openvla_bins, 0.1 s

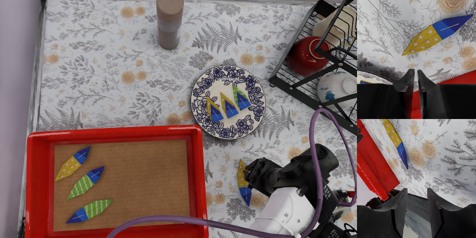R 270 260 654, -58 -37 72, 49 54 68, 32. L 188 139 656, 4 20 98, -52 84 -15, 6. Camera 723, 5 -13 -99

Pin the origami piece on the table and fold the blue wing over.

119 126 128 130 125 124 86 129 127 128 131 121 88 14
